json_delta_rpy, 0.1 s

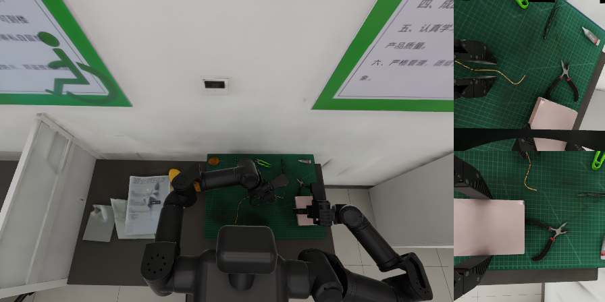R 257 -349 38, 17 1 -98, 4 -100 -1, 95. L 331 -183 33, 13 -30 -95, -92 -40 1, 24. Camera 71 45 1221, 39 0 -92, 2 -100 1

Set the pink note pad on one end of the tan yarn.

{"right": {"position": {"x": 0.6, "y": 0.3, "z": 0.4}, "grip": 0.78}, "left": {"position": {"x": 0.5, "y": 1.2, "z": 1.8}, "rotation": {"roll": 0.5, "pitch": 0.0, "yaw": 0.3}, "grip": 0.24}}
